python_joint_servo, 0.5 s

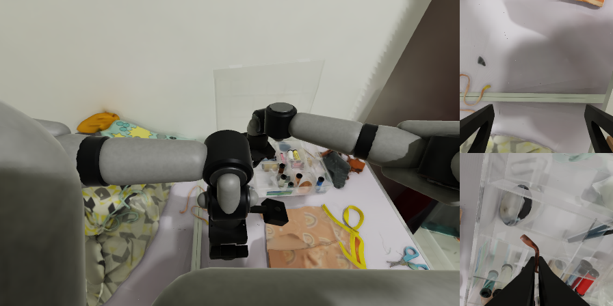R joints -47 21 -63 -91 -33 34 -80, 518 -13 92, -1 1 -100, 92 38 0, 3. L joints -52 45 -79 -140 45 87 -1, 273 63 142, 0 0 -100, -100 -7 0, 84. Torso joints 587. Base. Camera 65 61 607, 70 0 -72, 1 -100 1
right.servo_j([-0.829, 0.368, -1.097, -1.582, -0.570, 0.591, -1.389])
right.gripper.move(0.003)
left.servo_j([-0.908, 0.780, -1.381, -2.444, 0.792, 1.520, -0.019])
left.gripper.move(0.084)
torso.move(0.587)
base.move(0.000, 0.000, 0.000)

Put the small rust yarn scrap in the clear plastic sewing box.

right.servo_j([-0.850, 0.308, -1.105, -1.501, -0.558, 0.554, -1.383])
right.gripper.move(0.000)
